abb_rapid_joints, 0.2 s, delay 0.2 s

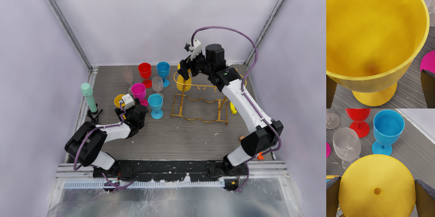R joints 23 90 95 -27 -17 -13, 415 -80 355, 69 63 -36, 70 -71 10, 75. L joints -36 85 29 22 -63 -31, 332 241 105, 82 50 -27, 52 -85 0, 86. Camera -162 11 973, 49 2 -87, -1 -100 -3
T_ROB_R: MoveAbsJ [23.0,90.3,95.0,-26.8,-17.2,-13.4], vmax, fine, tool0;
T_ROB_R: g_MoveTo 75.4;
T_ROB_L: MoveAbsJ [-35.6,85.0,29.3,21.7,-62.7,-31.2], vmax, fine, tool0;
T_ROB_L: g_MoveTo 86.2;

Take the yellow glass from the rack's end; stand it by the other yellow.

T_ROB_R: MoveAbsJ [20.4,96.3,104.3,-30.3,-19.6,-14.4], vmax, fine, tool0;
T_ROB_R: g_MoveTo 61.4;
T_ROB_L: MoveAbsJ [-44.3,74.3,38.1,-13.8,-71.2,-49.0], vmax, fine, tool0;
T_ROB_L: g_MoveTo 87.0;
